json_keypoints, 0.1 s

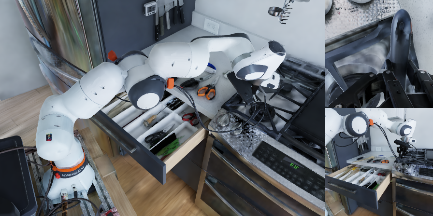R 769 -99 80, 5 29 -96, 5 96 29, 27. Camera 33 -660 873, 35 61 -71, 87 -50 0
{"arm": {"points": [762.8, -133.4, 195.0, 767.6, -121.0, 73.5, 770.1, -76.3, 87.2]}}

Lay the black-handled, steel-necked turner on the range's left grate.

{"arm": {"points": [762.1, -132.8, 185.0, 770.3, -107.8, 67.5, 771.4, -88.4, 73.4]}}
